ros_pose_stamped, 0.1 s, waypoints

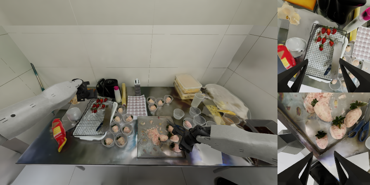R 412 -230 101, 11 14 -98, 79 -61 0, 60. L 681 450 269, 41 11 -91, 26 -97 0, 89. Base. Camera 151 61 780, 77 1 -64, 1 -100 0
right_pose: {position: {x: 0.4116, y: -0.2296, z: 0.1008}, orientation: {x: -0.894, y: -0.439, z: -0.080, w: 0.037}}
right_gripper: {position: 0.0601}
left_pose: {position: {x: 0.6809, y: 0.4499, z: 0.2693}, orientation: {x: -0.968, y: -0.127, z: -0.216, w: 0.027}}
left_gripper: {position: 0.0895}
base: {forward: 0.0000, left: 0.0000, turn_left: 0.000}

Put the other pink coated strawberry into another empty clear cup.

right_pose: {position: {x: 0.4099, y: -0.2286, z: 0.0980}, orientation: {x: -0.894, y: -0.439, z: -0.080, w: 0.037}}
right_gripper: {position: 0.0609}
left_pose: {position: {x: 0.6807, y: 0.4503, z: 0.2694}, orientation: {x: -0.968, y: -0.124, z: -0.215, w: 0.030}}
base: {forward: 0.0000, left: 0.0001, turn_left: 0.000}
